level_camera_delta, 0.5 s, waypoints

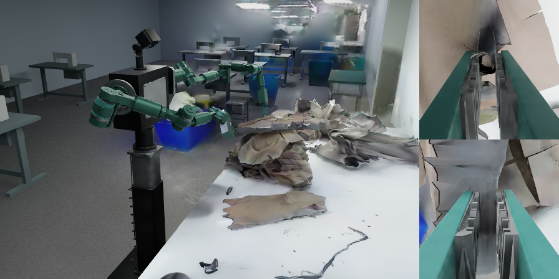R 143 700 2041, 43 61 67, 16 67 -72, 10. L 362 668 2309, 15 96 -23, 27 18 95, 10. Camera 1015, 0 34 94, 100 0 0

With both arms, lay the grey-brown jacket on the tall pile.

R499524498502499499490 L500518501500500502490
